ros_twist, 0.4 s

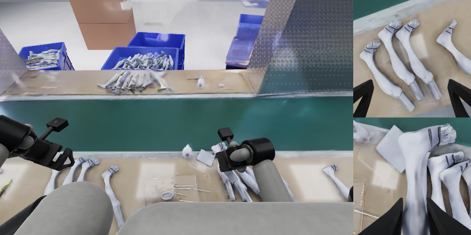R 404 -119 96, 39 9 -91, 23 -97 0, 28. L 365 450 179, 25 -7 -96, -30 -95 -1, 89. Base. Camera 64 61 693, 69 0 -72, 0 -100 0

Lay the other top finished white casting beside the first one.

right_twist: {linear: {x: 0.006, y: -0.001, z: 0.007}, angular: {x: 0.00, y: -0.02, z: -0.01}}
right_gripper: {position: 0.000}
left_twist: {linear: {x: 0.000, y: 0.000, z: 0.000}, angular: {x: 0.00, y: 0.00, z: 0.00}}
left_gripper: {position: 0.089}
cmd_vel: {linear: {x: 0.000, y: 0.000}, angular: {z: 0.000}}
